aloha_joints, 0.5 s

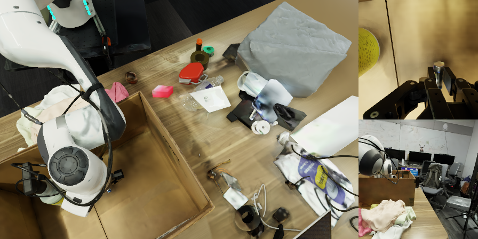R joints 1 75 19 -46 -25 111 2, 749 115 48, -10 -8 -99, -26 96 -5, 15. Camera 931 320 797, -45 8 -89, 17 99 0
[0.013, 1.303, 0.334, -0.797, -0.441, 1.939, 0.039, 0.18]

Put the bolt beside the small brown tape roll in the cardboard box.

[0.057, 1.360, 0.289, -0.728, -0.440, 1.957, 0.040, 0.00]
